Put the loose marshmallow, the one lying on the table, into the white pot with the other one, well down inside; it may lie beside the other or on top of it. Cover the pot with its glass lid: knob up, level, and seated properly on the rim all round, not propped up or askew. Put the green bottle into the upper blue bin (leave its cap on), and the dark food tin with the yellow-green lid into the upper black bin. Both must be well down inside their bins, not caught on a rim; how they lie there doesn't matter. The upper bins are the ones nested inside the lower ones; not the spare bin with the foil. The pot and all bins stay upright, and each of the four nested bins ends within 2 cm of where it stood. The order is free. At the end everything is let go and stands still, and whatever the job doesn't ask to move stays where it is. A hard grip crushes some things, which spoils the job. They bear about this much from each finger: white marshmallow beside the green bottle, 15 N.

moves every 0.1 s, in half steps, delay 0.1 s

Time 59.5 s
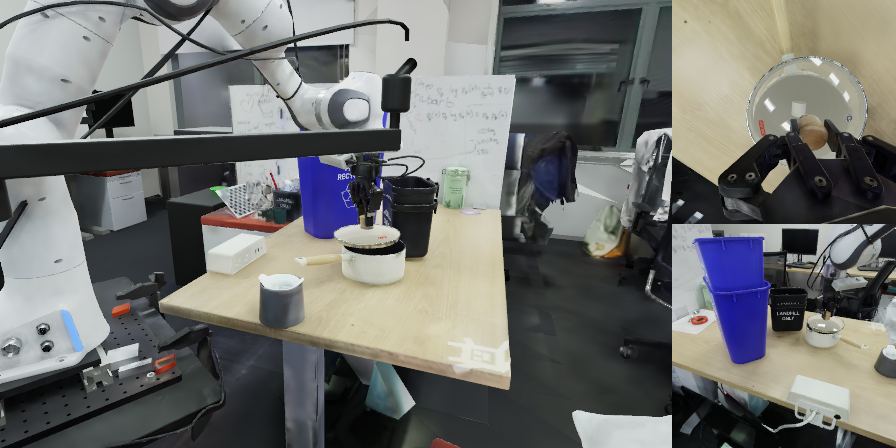C517 R523577502503600499459502591037e435460437

R524478508502496506490
R512472507502496506490
R504470502502494506490
R498468501501494504490
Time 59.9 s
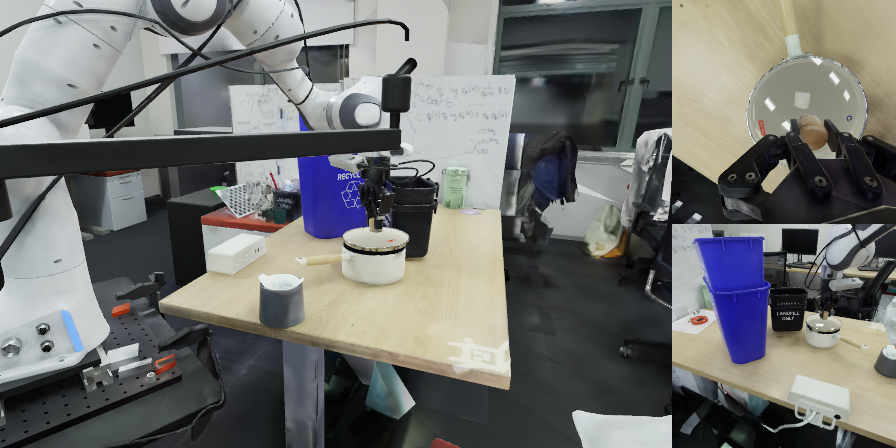C517 R528579503502600499459501591037e439464438

R498470501501494504490
R496470501501496504490
R496472501
R494480502
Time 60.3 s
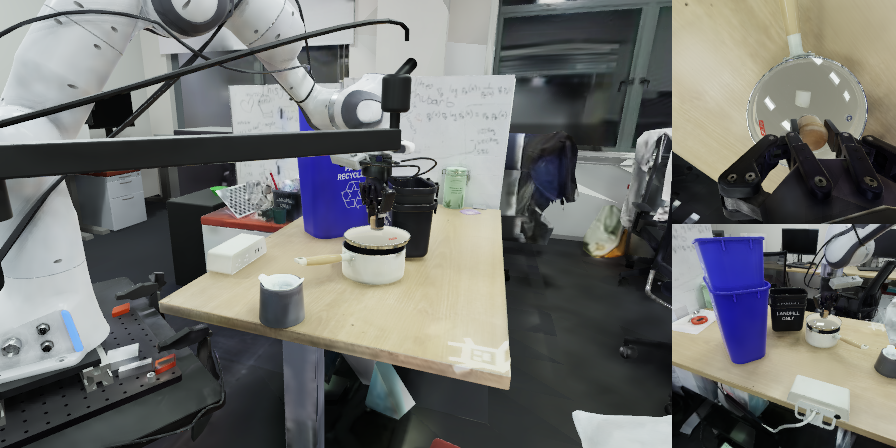C517 R529577503501600498458502591037e439465438

R493486500
R492492498
R493494497
R495498496
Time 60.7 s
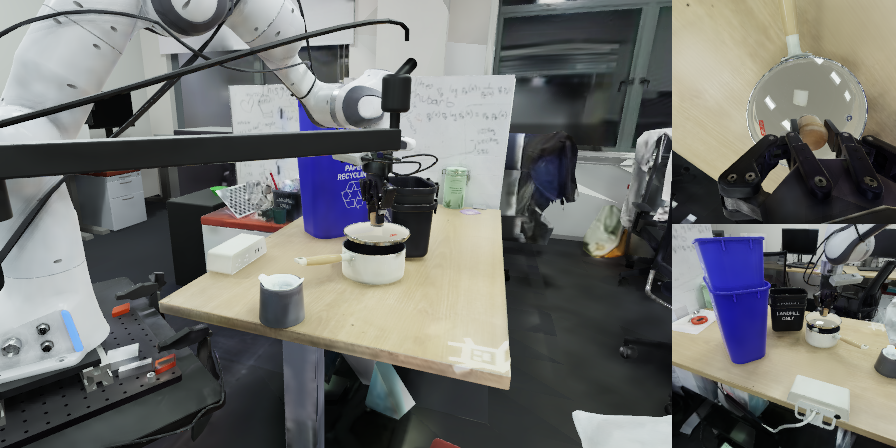C517 R529575503500600499457501590037e439464438

R495500496
R495500496
R495502496
R496502498
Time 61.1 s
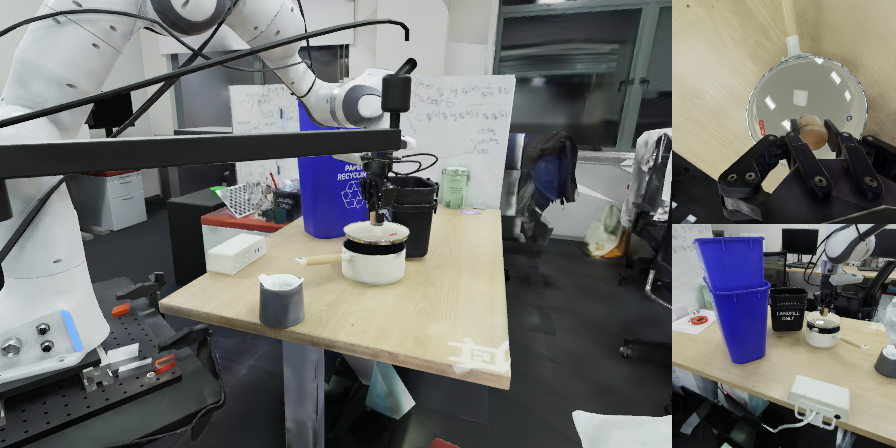C517 R528575503500600499457500590037e439464437

hold
hold
hold
hold
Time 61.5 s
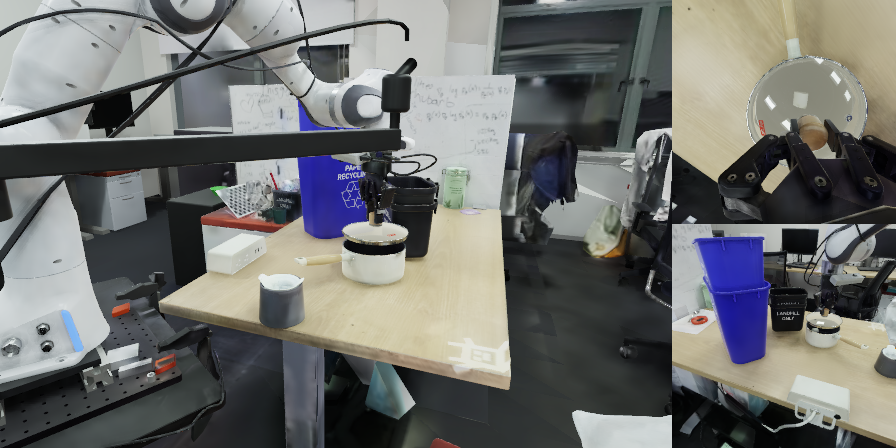C517 R528575503499600499457501590037e438464437

hold
R501510502
R501520502
R501528502
R503534505
R506530506
R509528506
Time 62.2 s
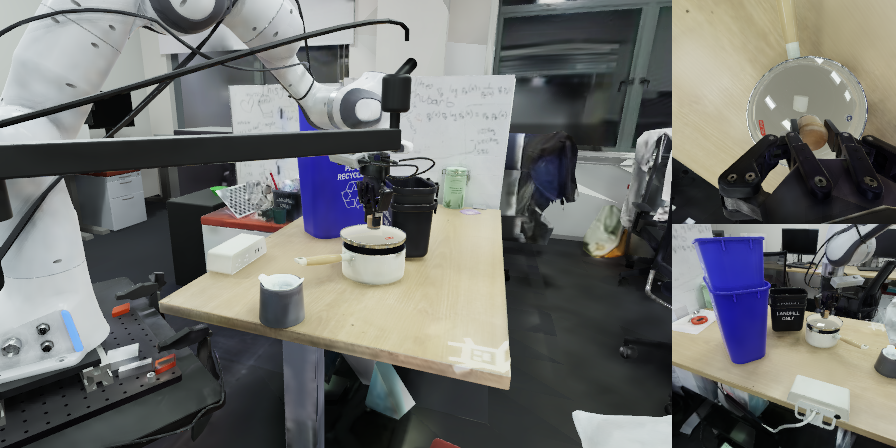C517 R526577502499600499457500590037e438464437

R512522507
R513520508
R514516507
R515516509
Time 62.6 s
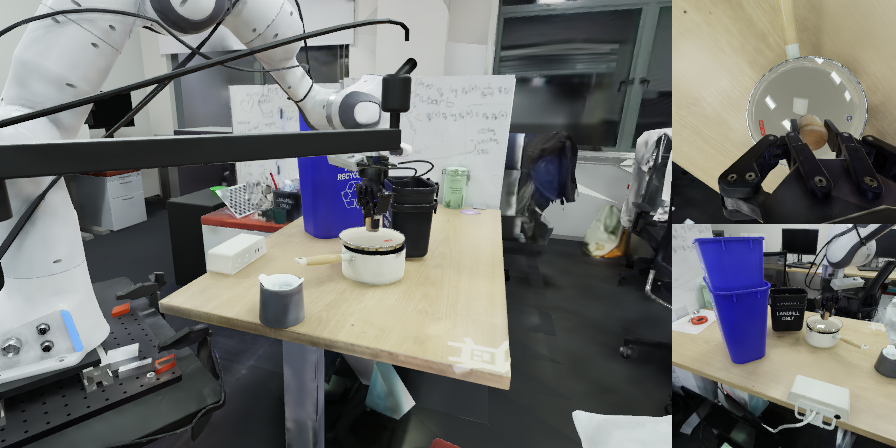C517 R526578502499600499457500590037e439464437

R515516509
R515516509
R514514507
R513510506
R512504504
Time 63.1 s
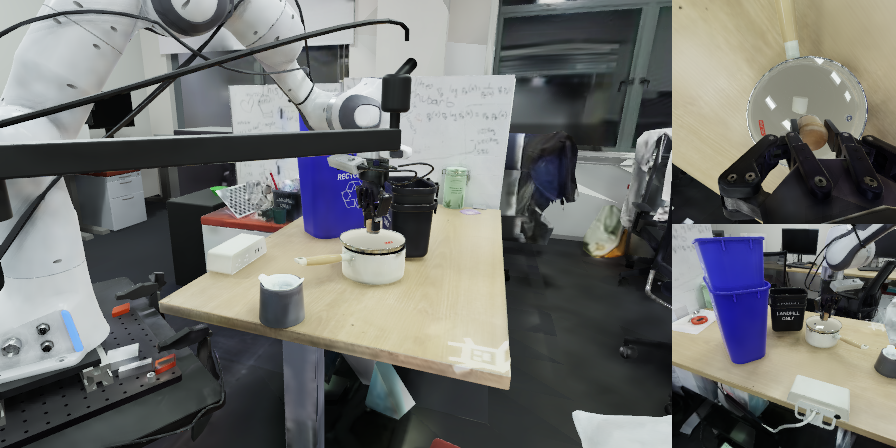C517 R526580503499600500457500590037e439465438

R509498503
R506496501
hold
R499504498
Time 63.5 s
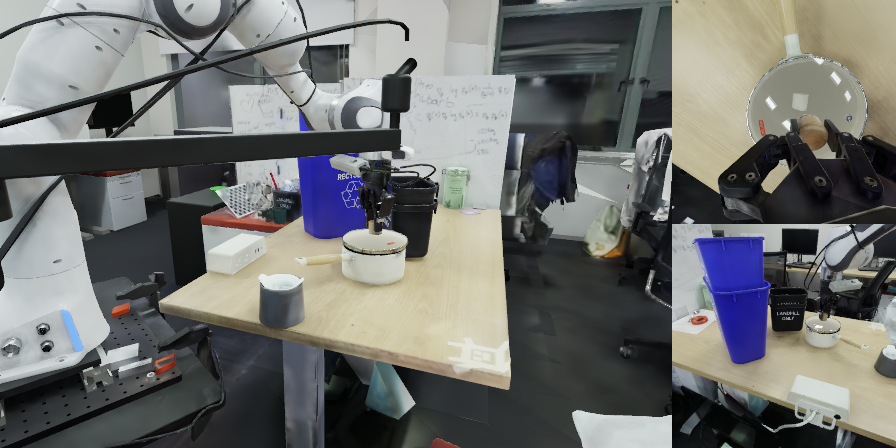C517 R528581503500600500457500590037e440466438

R495510496
R495516496
R495518496
R495520496
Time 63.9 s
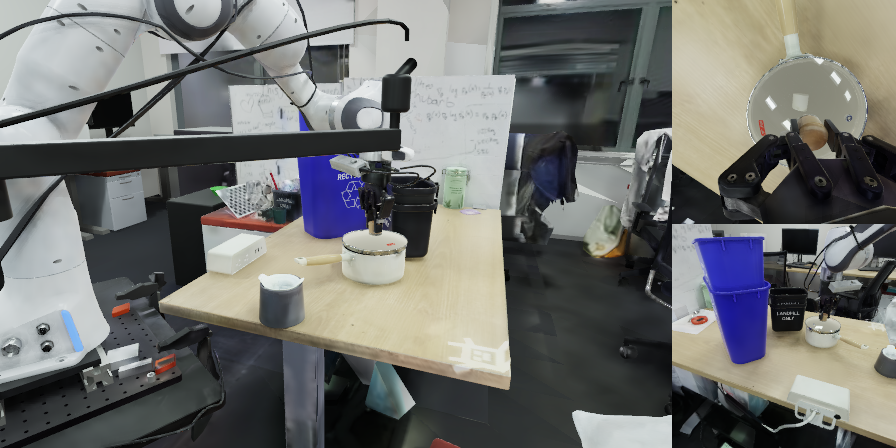C517 R528581503499600500457499590037e440466438

R495520496
R495520496
R495520496
R495520496
R495520496
R495518496
R495518496
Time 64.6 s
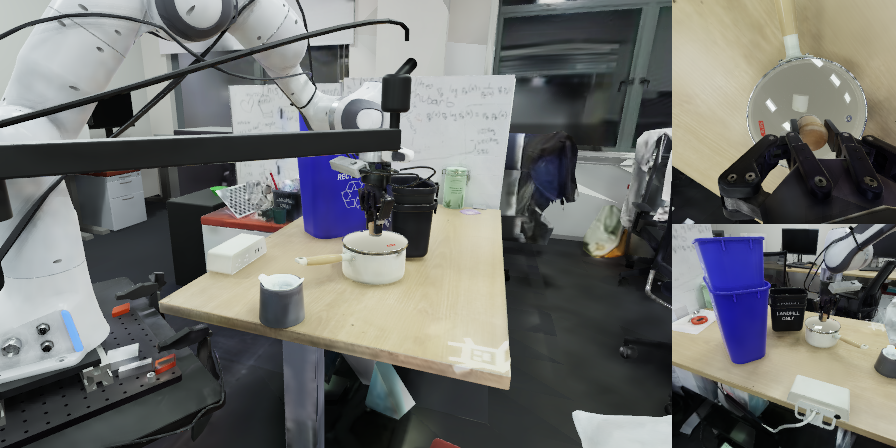C517 R528582504499600500457500590037e440466438

R495518496
R495518496
R495508496
R495498496
R495494496
R495490496
R495490496
R495490496
R495490496
R495490496
R495490496
R495490496
R495490496
R494490494
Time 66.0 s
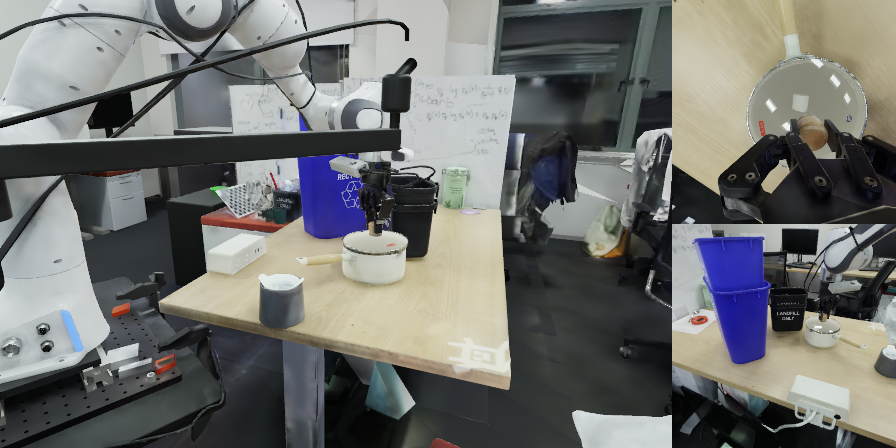C517 R528582504500600500457500590037e440466438

R494492494
R496492493
R494494494
R495496496
R495498496
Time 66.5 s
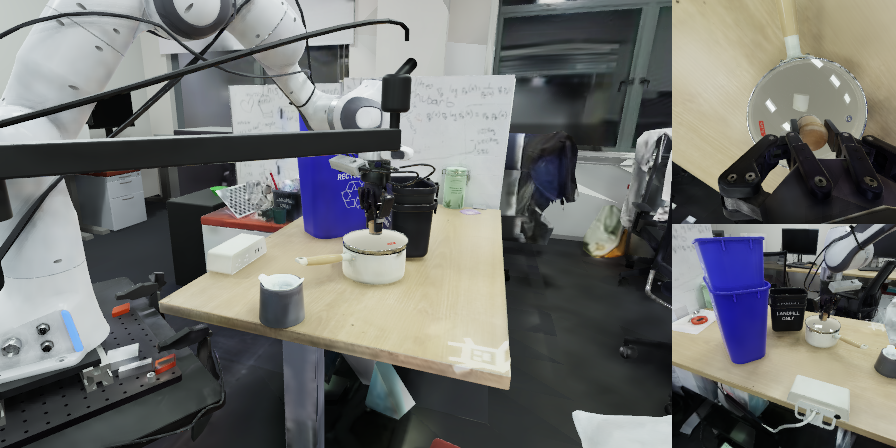C517 R528581503500600500457501590037e440465438

hold
hold
hold
hold
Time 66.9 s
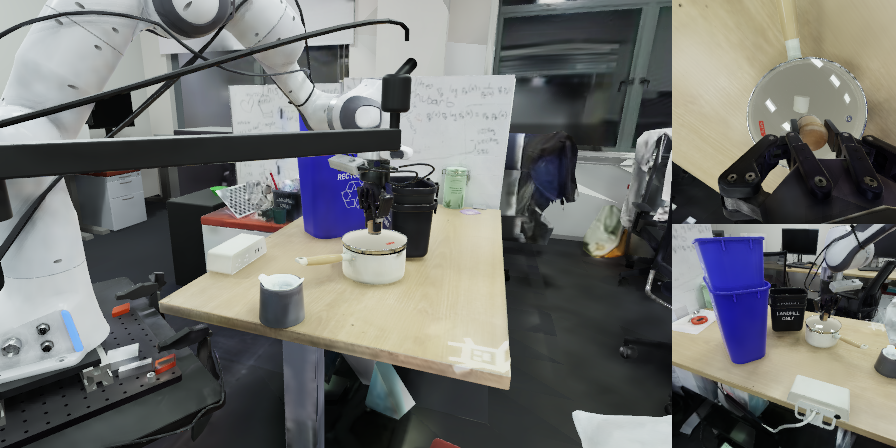C517 R527581503500600499457501590037e439465438

hold
R502500503
R504500507
R504500507
R504500507
R504502507
R504502507
R504504507
R504504507
R503506505
R504508502
R503508501
R501508502
R501510502
R501510502
R501514502501500502490
R501516502
R501520502501500504490
R504522502
R505524504
R508524505499500503490
R509520506
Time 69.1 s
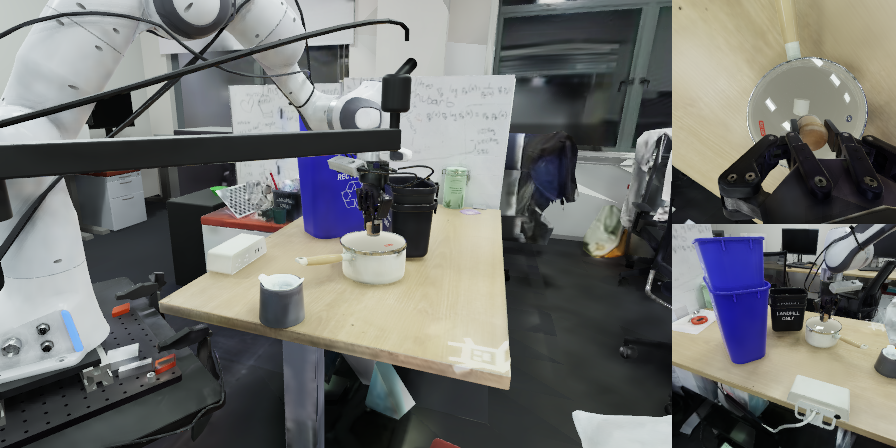C517 R526582503499600498457501590037e440465438

R509520506
R509520506
R509520506
R509520506
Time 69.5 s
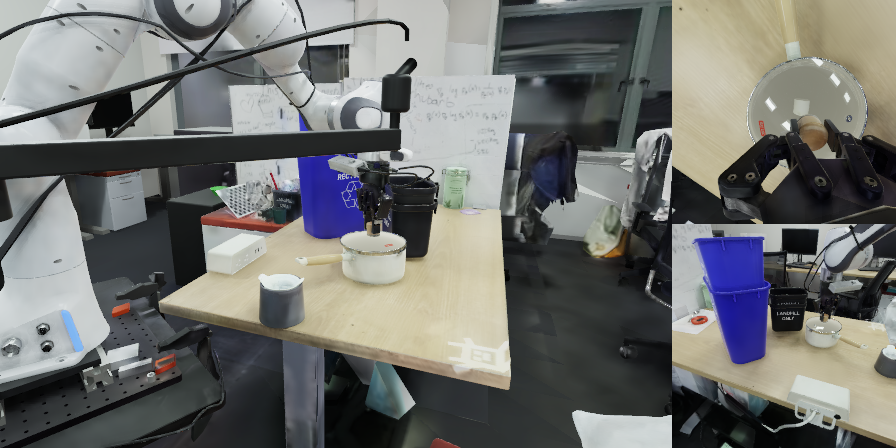C517 R526582503498600498457501590037e440466438

R507520507
R506518506
R502516503
R501512502
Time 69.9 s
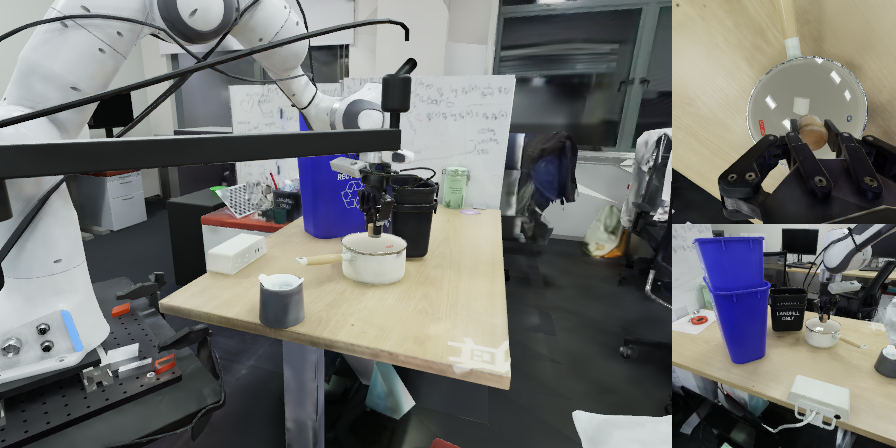C517 R527583503498600498457501590037e441467439

R500508500
R500508500
R500508500500500500526
R500508500500500500526
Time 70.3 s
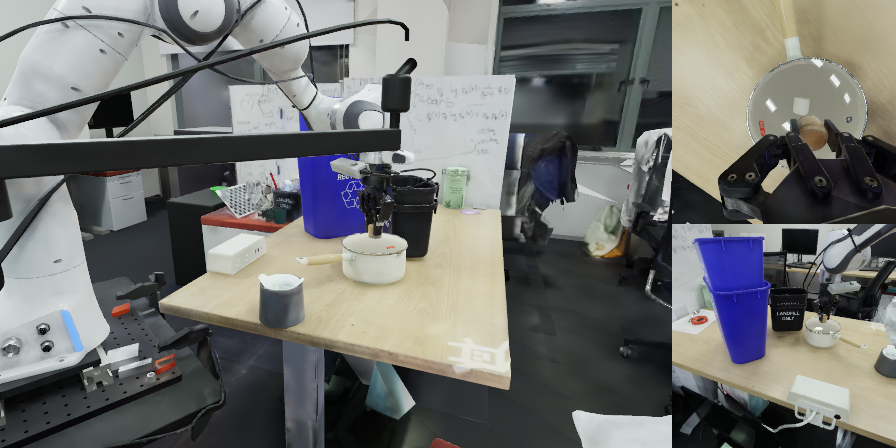C517 R527583503498600498457501590037e441468439

R500508500500500500526
R500504500500500500518
R503494501502500499508
R503486501
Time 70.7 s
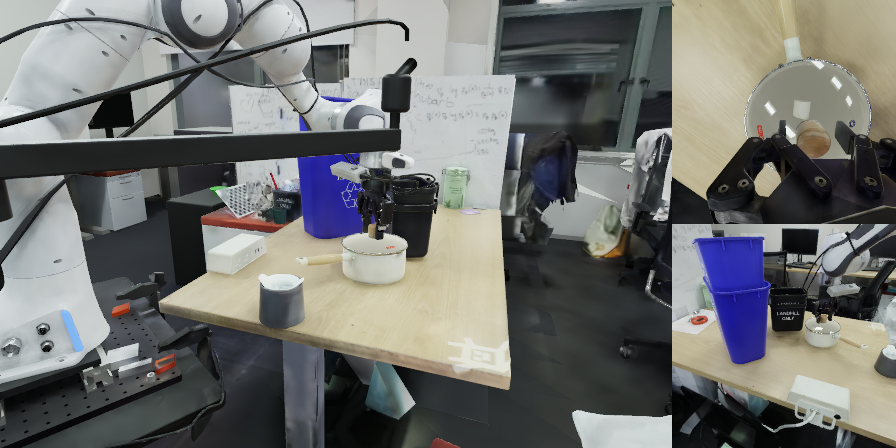C517 R527586503497600498457501590063e442469440

R503486501
R499488498
R496492498
R493494497
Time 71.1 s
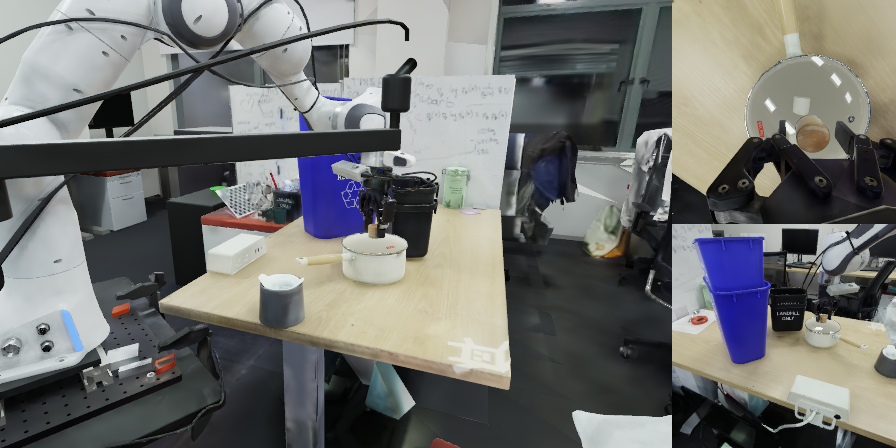C517 R528585504497600498457501591063e442469440

R493494497
R493496497
R493480497
R493464497
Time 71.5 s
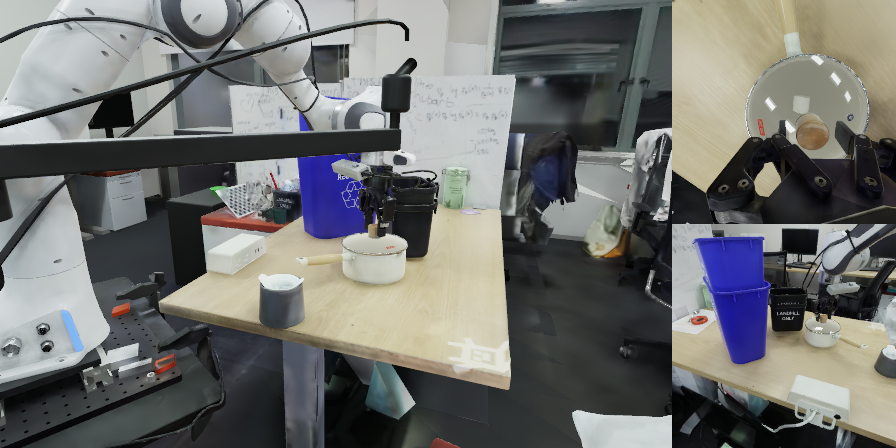C517 R528584504498600498457501591063e442468439

R492434495
R490410495
R477396486
R466390481
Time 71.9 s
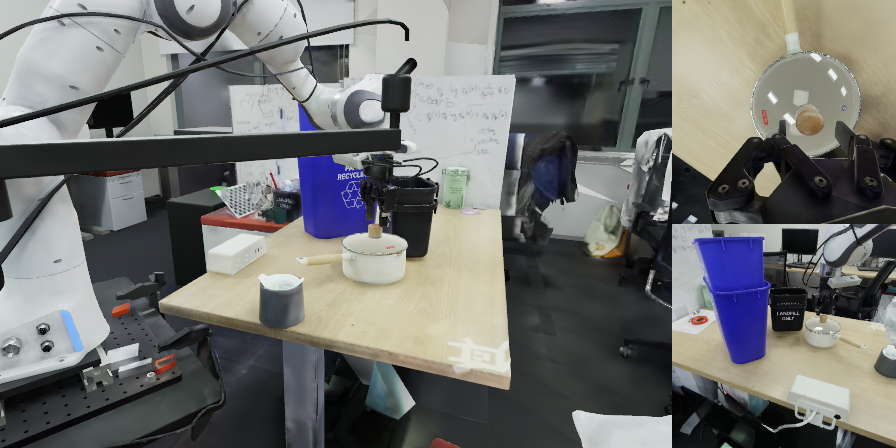C517 R529576504500600499458501591063e439465438

R460406479499498506500
R455424475500498507500
R459452477500498507500
R464472481500498507500
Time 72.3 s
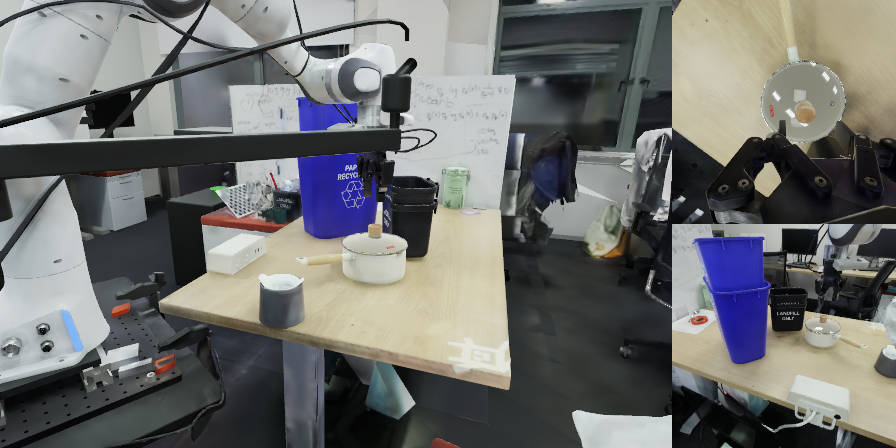C517 R526561502501600498458502591063e433458435

R474488486500496507500
R479498490500496507500
R484502494500496507500
R485502495502498506500
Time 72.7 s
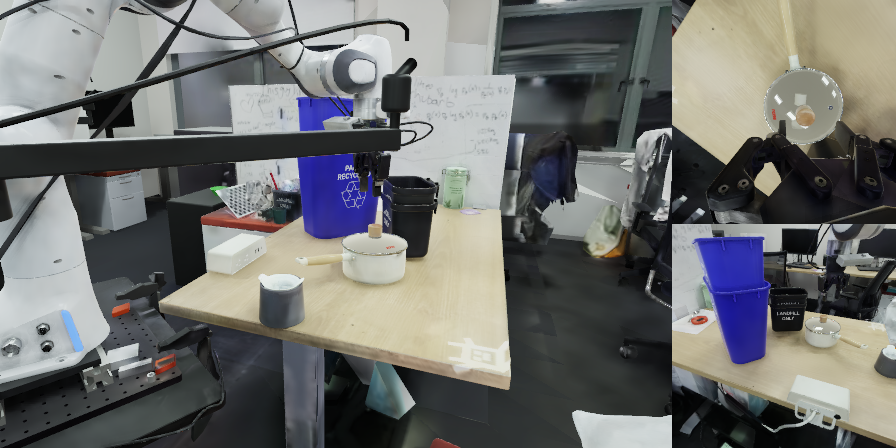C517 R524558500501600498458502591063e431456434

R486500497502498506500
R489500498502498506500
R491498497502498506500
R493498497
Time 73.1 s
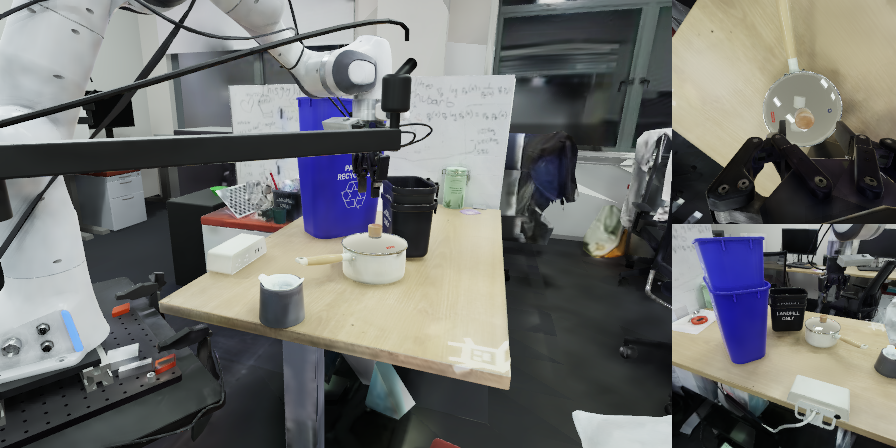C517 R523558500499600498457501590063e431456434

hold
hold
hold
hold
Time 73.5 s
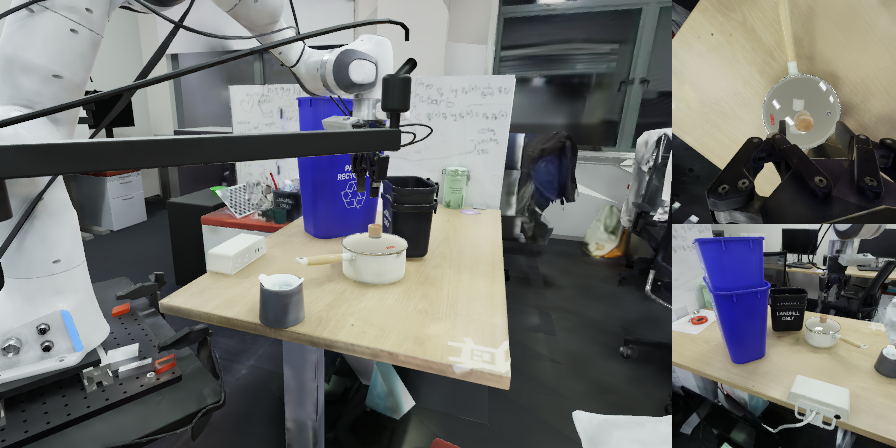C517 R522558499497600499457500590063e431455433

hold
hold
hold
hold
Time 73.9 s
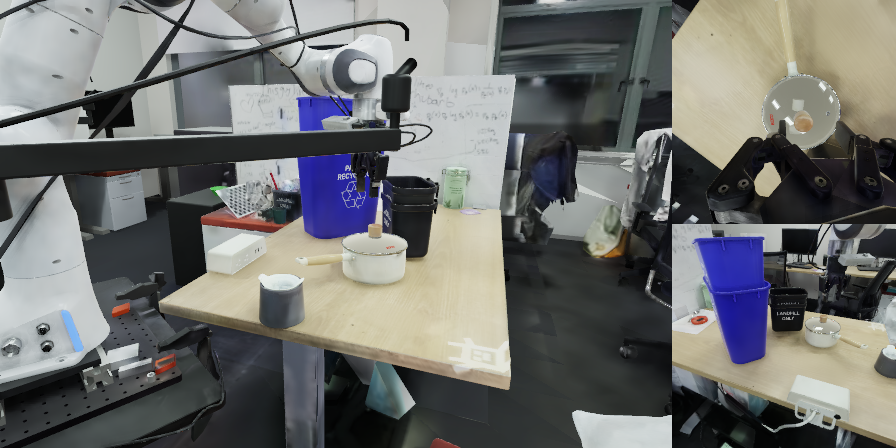C517 R522558500497600499457500590063e431455433

hold
hold
hold
hold
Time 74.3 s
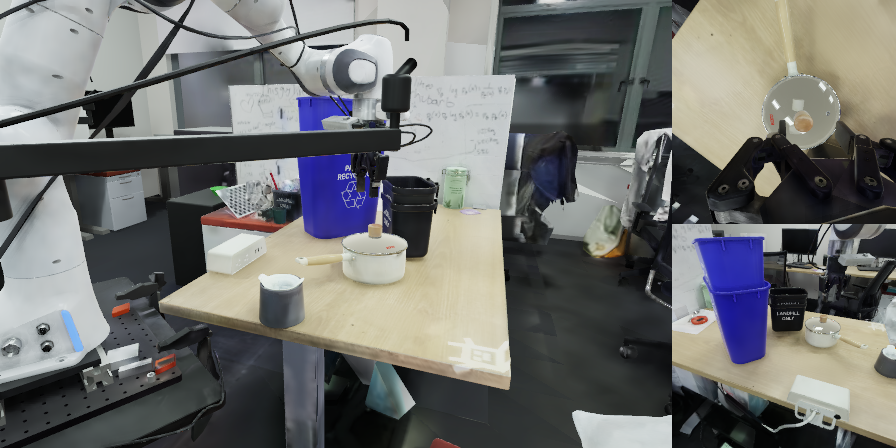C517 R522558500497600499457500590063e431455433

hold
hold
hold
hold
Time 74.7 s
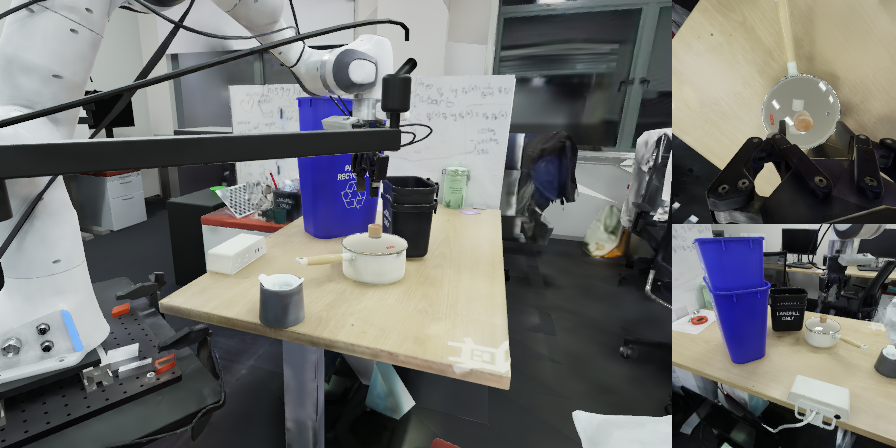C517 R522558500497600499457500590063e431455433

done
